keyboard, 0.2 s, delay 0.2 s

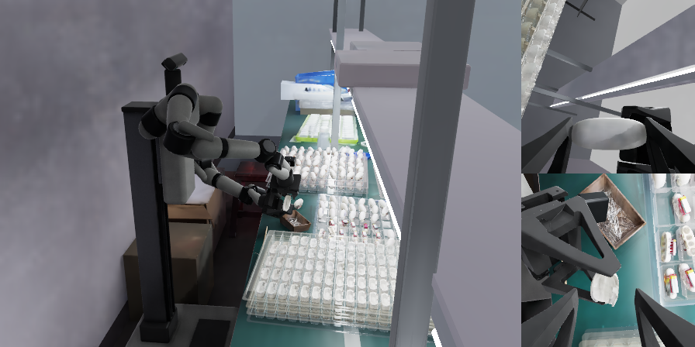R 96 673 1611, 12 85 52, 97 0 -23, 46. L 95 709 1627, 62 -27 -74, 24 -83 51, 58. Camera 859, 0 34 94, 100 0 0

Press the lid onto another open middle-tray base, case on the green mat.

R> d21 f14 w11 k5 l1 x6 L> a6 r8 w27 i1 l2 x5
